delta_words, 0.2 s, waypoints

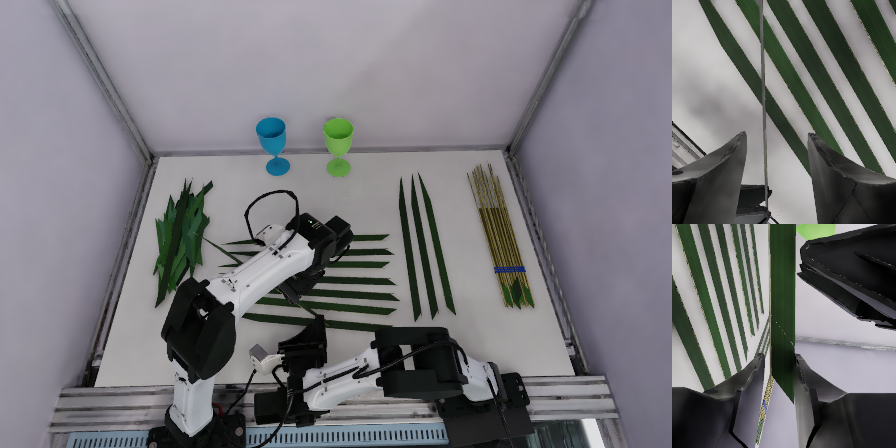R -48 879 309, -11 16 98, 1 -99 17, 21. L -96 857 385, -42 89 20, 61 11 79, 45. Camera 985, -1 84 55, 100 1 0

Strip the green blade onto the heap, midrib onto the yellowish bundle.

R up 6 tipaway 2 tipleft 1 close 5 L left 12 near 10 tipnear 1 ccw 1 tipleft 2 close 9
